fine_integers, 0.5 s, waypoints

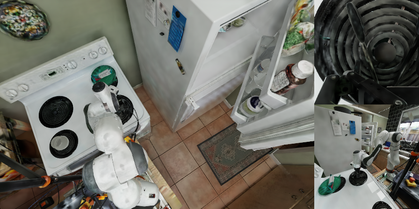R 519 -147 22, 0 0 -100, 30 96 0, 87. Camera 50 -181 1073, 28 -20 -94, -59 -81 0
51934,-14652,2198,-4709,-31040,-41,8733

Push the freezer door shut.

48759,-16619,10184,-6470,-30717,-44,8709
